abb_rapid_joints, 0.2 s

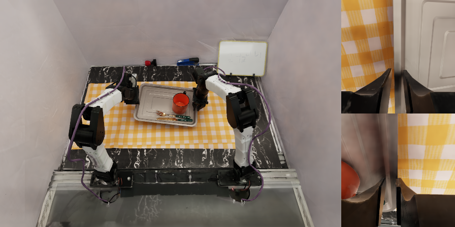R joints 22 122 95 -54 -3 29, 379 -128 53, 14 10 -98, -11 -99 -12, 16. L joints -11 102 69 -23 4 -10, 405 209 86, 53 -18 -83, -9 -98 15, 15. Camera -187 8 952, 51 1 -86, -1 -100 -2
T_ROB_R: MoveAbsJ [22.3,121.9,95.4,-53.8,-2.7,28.5], vmax, fine, tool0;
T_ROB_R: g_MoveTo 16.1;
T_ROB_L: MoveAbsJ [-10.5,101.8,69.1,-23.0,4.0,-9.9], vmax, fine, tool0;
T_ROB_L: g_MoveTo 14.6;

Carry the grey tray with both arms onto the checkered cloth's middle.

T_ROB_R: MoveAbsJ [27.2,126.2,103.4,-56.8,-3.6,31.7], vmax, fine, tool0;
T_ROB_R: g_MoveTo 0.0;
T_ROB_L: MoveAbsJ [-4.3,101.1,62.7,-19.8,5.5,-5.2], vmax, fine, tool0;
T_ROB_L: g_MoveTo 0.0;
